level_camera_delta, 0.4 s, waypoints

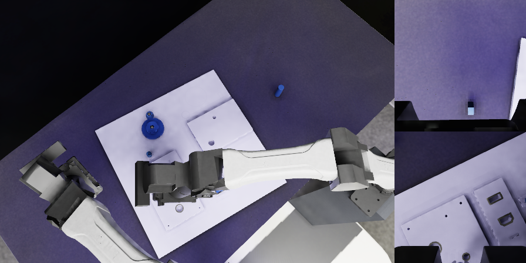R -36 828 102, -38 92 -3, -6 1 100, 9. L -274 812 96, -33 88 33, 74 3 67, 37. Camera 880, 0 95 30, 100 0 0

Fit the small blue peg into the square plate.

R494502505501502502491 L511504503499502496499
